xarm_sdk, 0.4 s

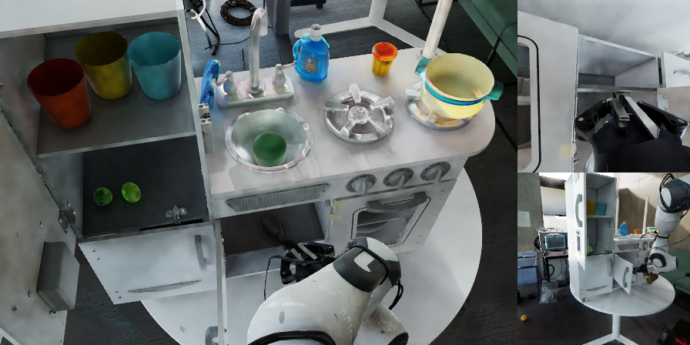R 604 -288 206, 91 7 -41, -8 100 1, 13. Camera 151 -1 1200, 54 -25 -81, -44 -90 -1
arm.set_servo_cartesian([603.5, -288.0, 205.5, 179.1, 65.5, -176.6])
arm.set_gripper_position(123)

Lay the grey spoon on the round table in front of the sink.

arm.set_servo_cartesian([526.6, -283.9, 219.4, 179.7, 66.4, -169.6])
arm.set_gripper_position(0)
